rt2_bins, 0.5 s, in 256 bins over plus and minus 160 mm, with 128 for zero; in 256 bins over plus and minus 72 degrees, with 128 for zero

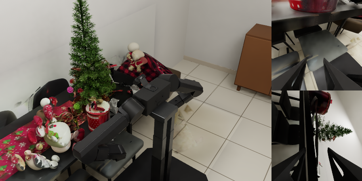R 316 -181 759, 65 70 31, -29 -15 95, 61. L 238 269 688, 78 -37 -50, -42 -91 1, 47. Base. Camera -713 1194 2069, 51 -65 -56, -78 -62 0

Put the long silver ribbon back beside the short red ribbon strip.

0 125 128 125 128 129 128 98 128 128 128 128 128 128 135 128 128 128
